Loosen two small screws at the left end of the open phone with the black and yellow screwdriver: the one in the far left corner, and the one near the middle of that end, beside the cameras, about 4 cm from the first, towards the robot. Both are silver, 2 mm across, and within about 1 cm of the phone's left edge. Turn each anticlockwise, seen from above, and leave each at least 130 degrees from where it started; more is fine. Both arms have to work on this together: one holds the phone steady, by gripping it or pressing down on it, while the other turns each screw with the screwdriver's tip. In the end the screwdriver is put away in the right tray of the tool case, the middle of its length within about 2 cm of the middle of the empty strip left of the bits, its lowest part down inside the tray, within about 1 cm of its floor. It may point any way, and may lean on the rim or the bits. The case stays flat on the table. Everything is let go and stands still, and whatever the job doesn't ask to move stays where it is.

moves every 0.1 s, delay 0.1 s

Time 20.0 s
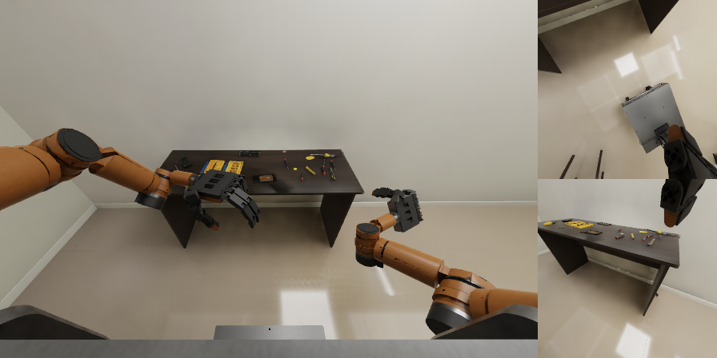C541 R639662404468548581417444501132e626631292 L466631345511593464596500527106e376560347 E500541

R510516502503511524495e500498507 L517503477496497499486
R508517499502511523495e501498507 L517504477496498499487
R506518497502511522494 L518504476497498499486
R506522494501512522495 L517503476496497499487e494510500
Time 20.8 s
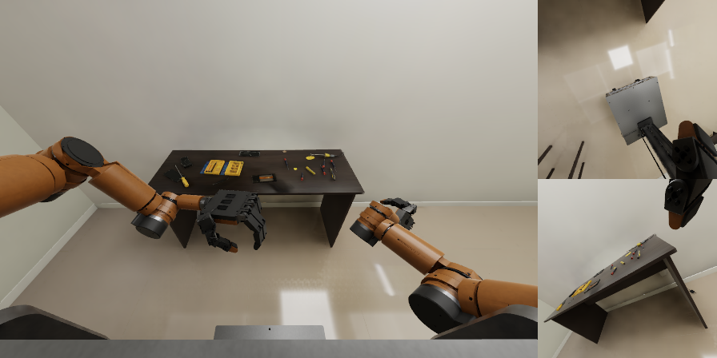C541 R644681399477523595480404519109e622630295 L481634325517588455593500536053e375566347 E500541

R495526479497514521494e503501500 L510502486498498499496
R493525478496515520495 L507501490e497510499
R490525474495516520494 L504500495e495508499
R488524472495516520495
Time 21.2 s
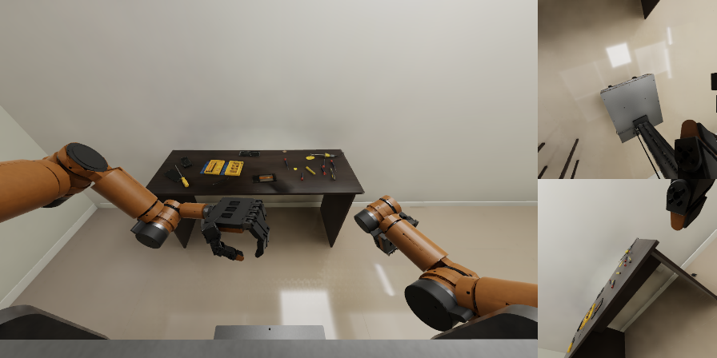C541 R642693389493524597517405524098e621631295 L485635320519587454593500537043e376570347 E500541

R486522470494517519495
R485520468492517519500e502501499
R484516469492516518494e505502498
R485513469492515516495
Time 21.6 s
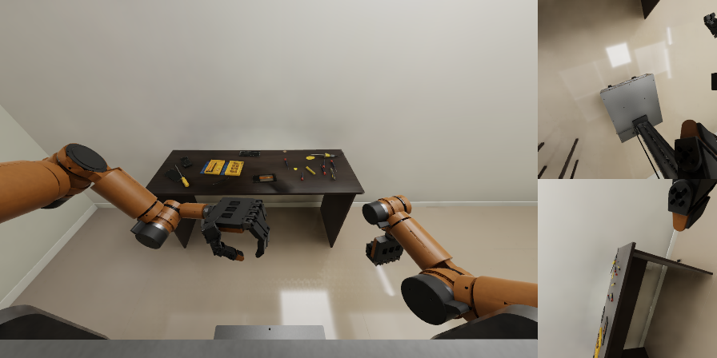C541 R635703375509534593550417525087e619631294 L485635320519586454593500537043e375570347 E500541

R481511466491515517495
R479509463490517518495
R479504463489517517494
R478500463488517517500
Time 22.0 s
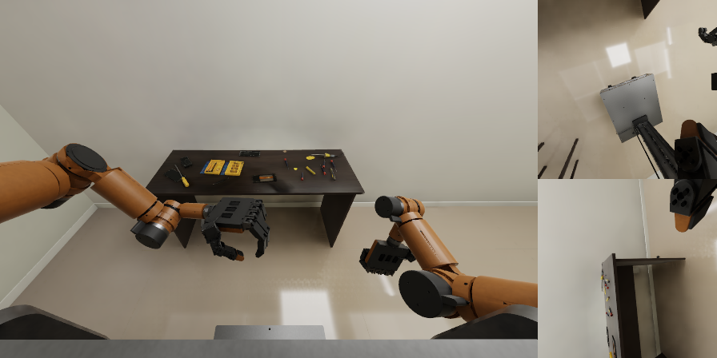C541 R627707359521552583576438520075e618632293 L485635320519586454593500537043e375570347 E500541

R477495463487517517494e502502496
R477492464487516516495e504503495
R481488466487515515495
R481484469487514515495
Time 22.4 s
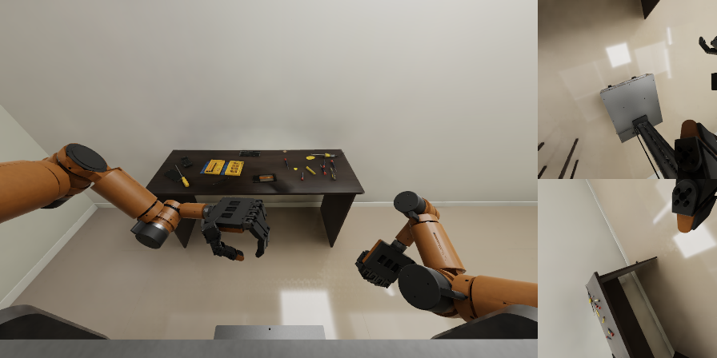C541 R617704342524573564592462508064e618633291 L485635320519586454593500537043e375570347 E500541

R481479471487514515494
R481474470486515516500e538508477
R488470470486513515495
R490466473486513515495
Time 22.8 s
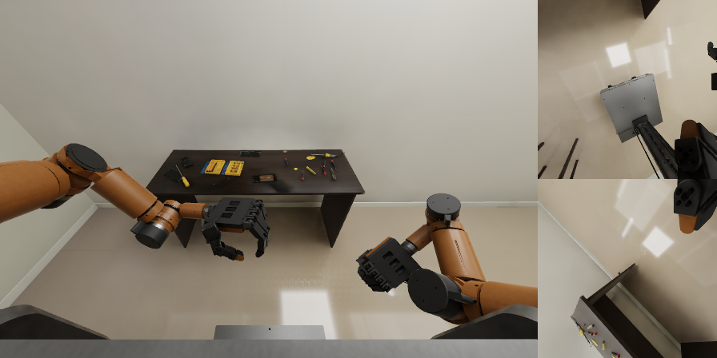C541 R608694328516590540599486492052e625635286 L485635320519586454593500537043e375570347 E500541

R491458475485514516494
R494454477485514516500
R497457483487512515500
R500459487489511513500e523499481
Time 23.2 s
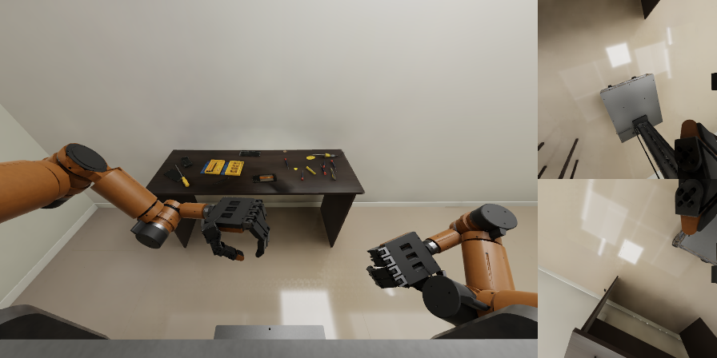C541 R604675317499599515596506472043e634636279 L485635320519586454593500537043e375570347 E500541

R502470492493507509494e526498481
R505484493495503505494
R501492497497502502500
Re505499495
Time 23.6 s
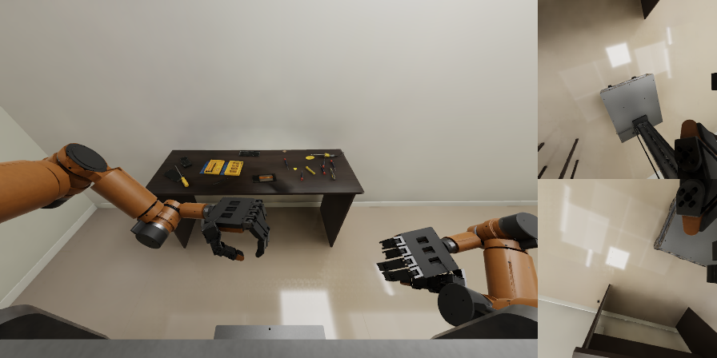C541 R605663314487599505592514462036e641636273 L485635320519586454593500537043e375570347 E500541

Re505499496
hold
hold
hold
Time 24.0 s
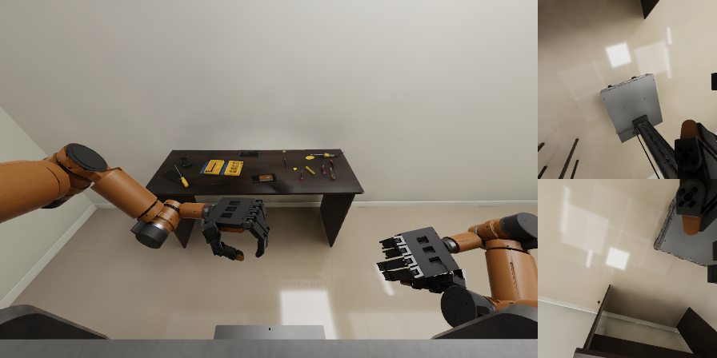C541 R605663314487599505591513462037e642635273 L485635320519586454593500537043e375570347 E500541

B505500501
B510499502
B515498502
B518498502
B520497502
B521496503
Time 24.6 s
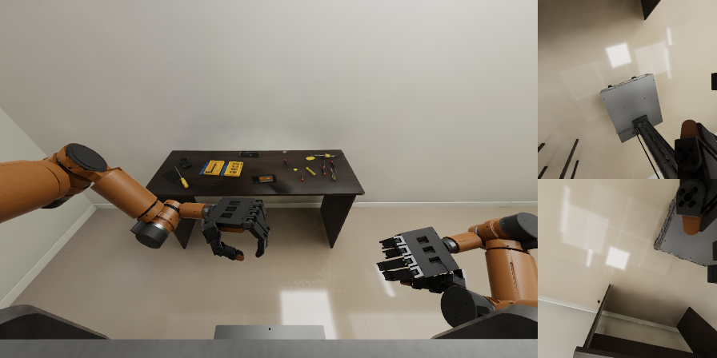C542 R606666314487599505592513462037e644639273 L487638319519586454592500538043e376573345 E500541

B521496503
B521496503
B521496503
B521496503
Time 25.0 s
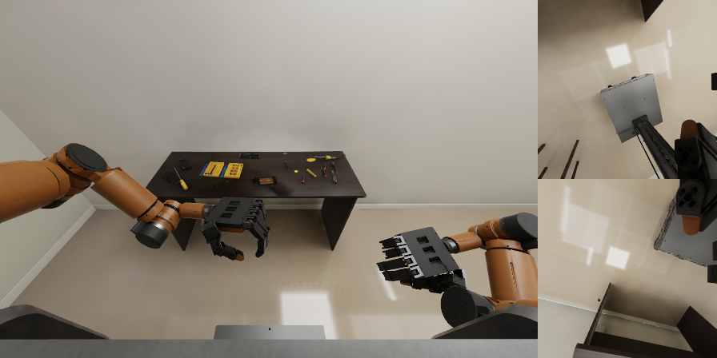C541 R605664314487599505591513461037e642637272 L485636320519586453593500537043e375571347 E500541

B521496502
B521496502
B521496503
B521496503
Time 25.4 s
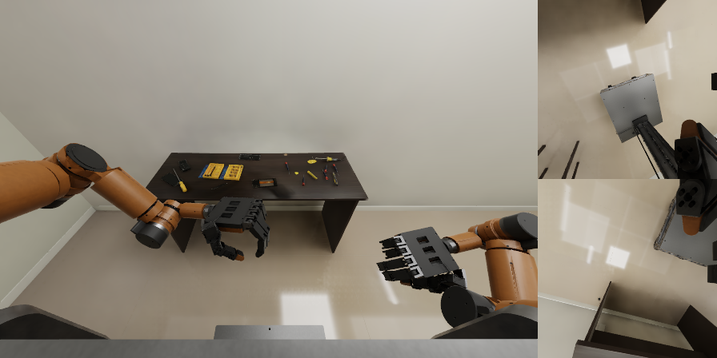C541 R604665315487599505591513462037e641637273 L484637320519586454593500538043e374572347 E500541

B521496503
B522496503
B522495502
B522495502
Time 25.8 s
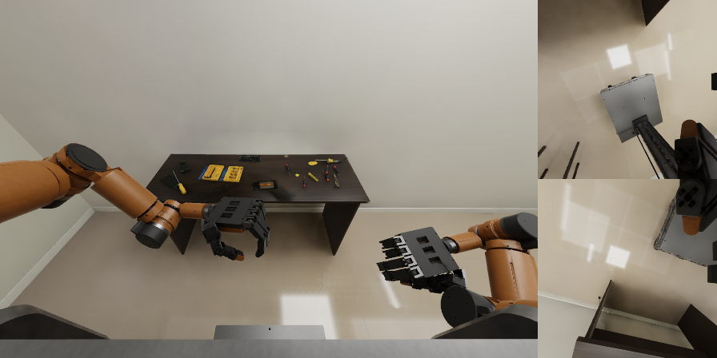C542 R605665316487599505591513462037e642638275 L485637322519586454593500538043e375572348 E500541

B521495503
B521496503
B521496503
B521496503
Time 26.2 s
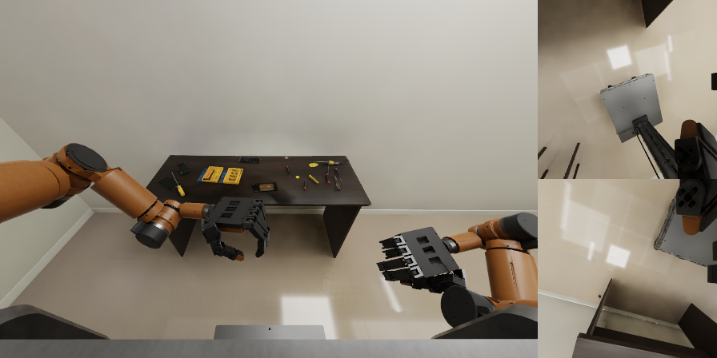C541 R605666317487599505592513462037e642638276 L485638322519586454593500538043e375573349 E500541

B521496502
B521496502
B521496503
B521496503
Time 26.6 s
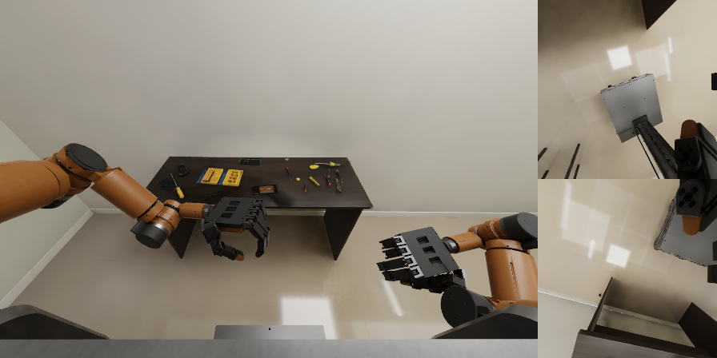C541 R609666314487599505591513462037e646639272 L490638320519586453593500537043e379573347 E500541

B521496503
B521496503
B521496502
B521496502
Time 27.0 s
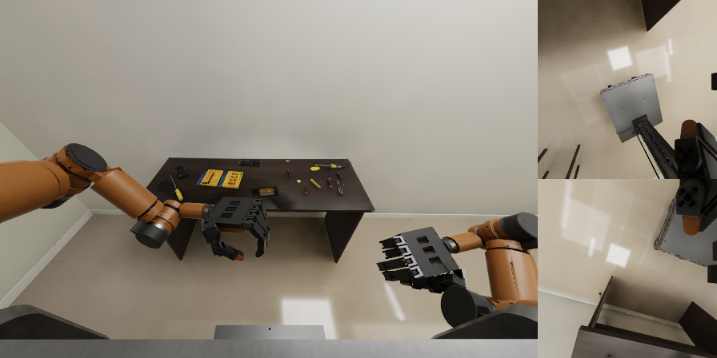C542 R605666312487599505591513461037e642639271 L486638319519586453593500537043e376573346 E500541

B521495503
B521495503
B521495503
B522496503
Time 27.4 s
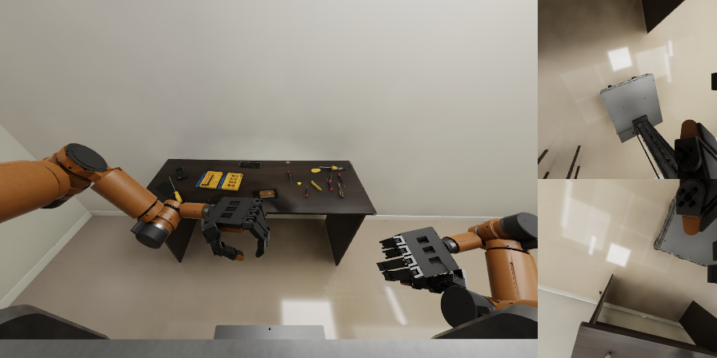C541 R605663316487599505592513463037e643635275 L486635320520586454592500539043e375570345 E500541

B522496502
B522496502
B521496503
B521496503
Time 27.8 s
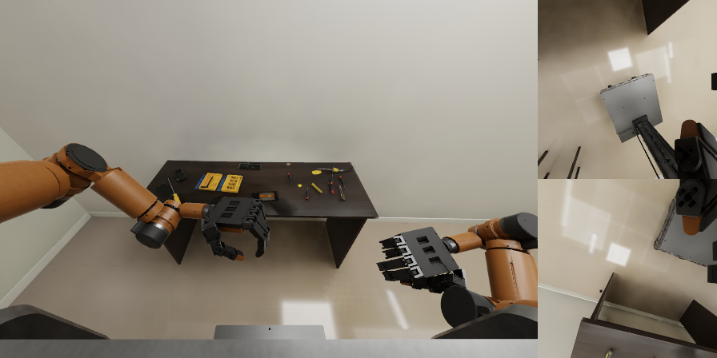C542 R606667314487599505591513462037e643639273 L486639320519586454593500538043e376574347 E500541

B521496503
B521496503
B521496502
B521496503
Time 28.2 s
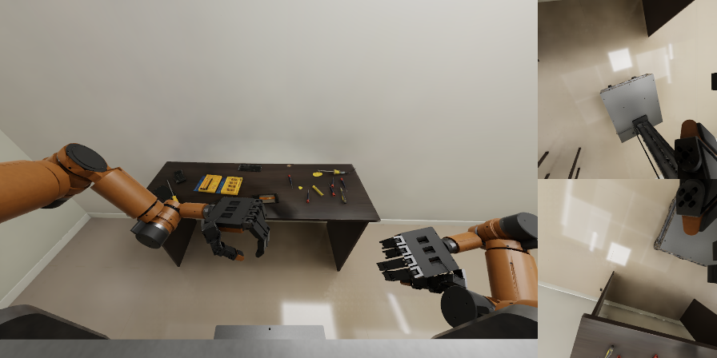C541 R606667314488599505591513460037e643639272 L487639321518586453593500536043e377574350 E500541

B521495503
B521495503
B521495503
B521496502
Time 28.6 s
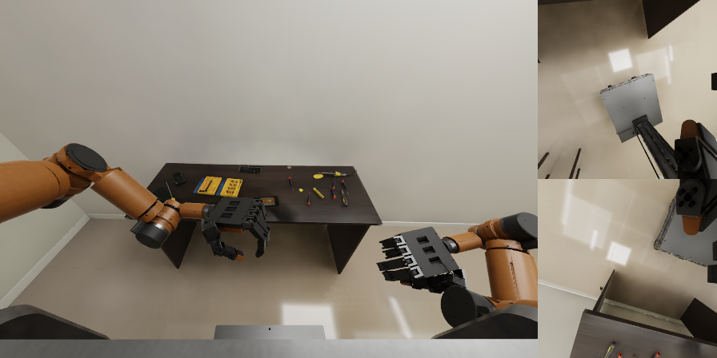C541 R604664315487599505592513462037e642637273 L485636320519586454593500538043e374571346 E500541

B521496502
B521496502
B521496503
B521496503
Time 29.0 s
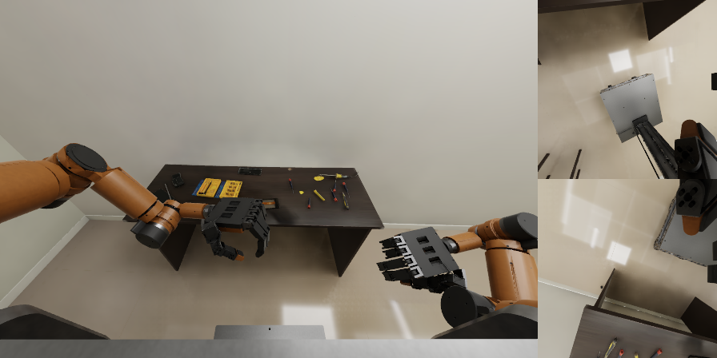C541 R605667309487599505591513461037e643639267 L486639316519586453593500537043e376574343 E500541

B521496503
B521496503
B521496503
B521496503
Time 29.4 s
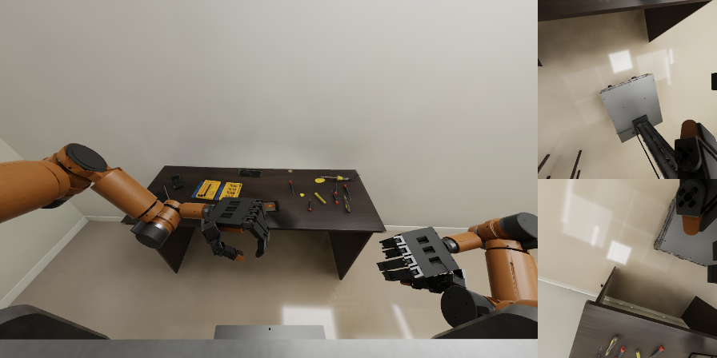C541 R606665313487599505591513462037e644638271 L487637319519586454593500538043e377572345 E500541

B521495503
B521495502
B521495502
B521496503
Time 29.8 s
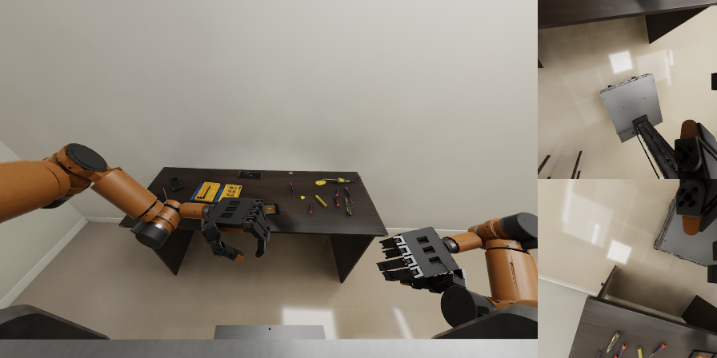C541 R605665315487599505591513462037e643637273 L486637321519586453593500537043e376572347 E500541

B521496503
B521496503
B521496503
B522496503
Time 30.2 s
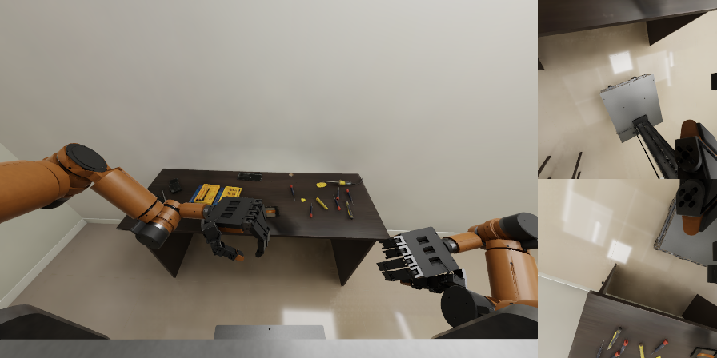C541 R607661316488599505591513461037e644634274 L488633323519586453593500536043e378568351 E500541

B522496502
B522496502
B521496503
B521495503
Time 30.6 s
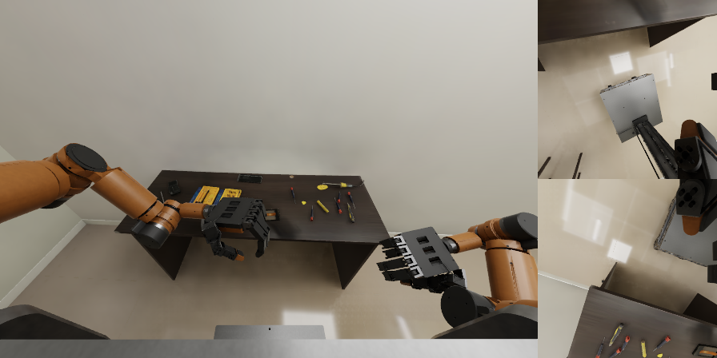C541 R604663316487599505592513462037e642635275 L485635321519586454593500538043e374570348 E500541

B521495503
B521495503
B521496503
B521496502
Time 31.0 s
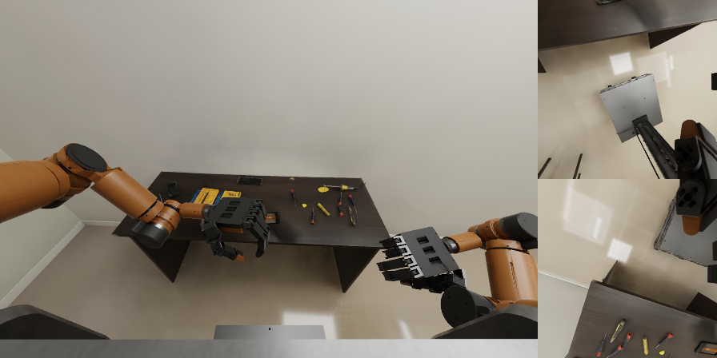C541 R607666313487599505591513462037e645638271 L488638319519586454593500537043e378573346 E500541

B521496502
B521496502
B521496503
B521496503
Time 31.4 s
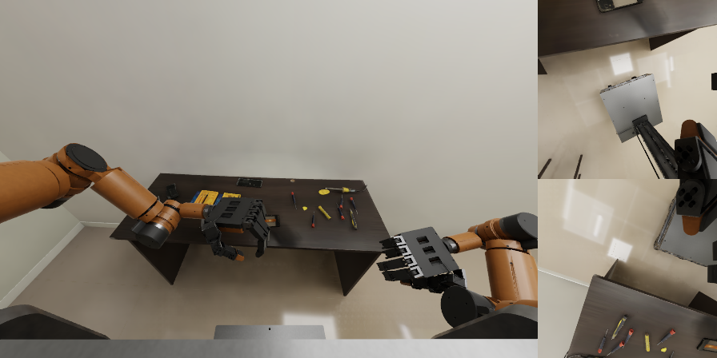C541 R606662313487599505591513461037e644635271 L487634319519586453593500537043e377569346 E500541

B521496503
B521496503
B521495503
B521495503
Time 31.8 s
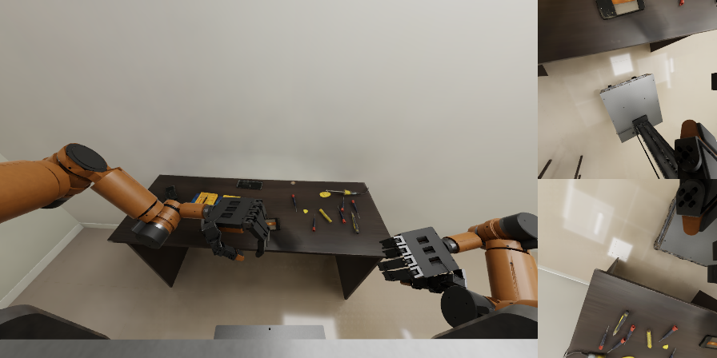C541 R604663314487599505591513461037e641635272 L484635320519586453593500537043e374570348 E500541

B521495503
B521496502
B521496502
B521496503
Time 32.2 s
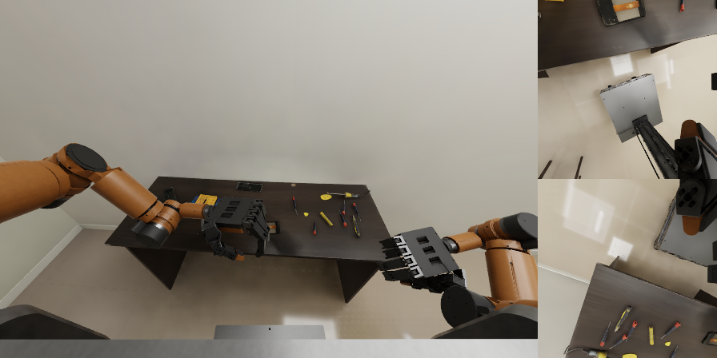C541 R603667315487599505591513461037e641639274 L484639321519586453593500537043e374574348 E500541

B521496503
B521496503
B521496503
B521496502
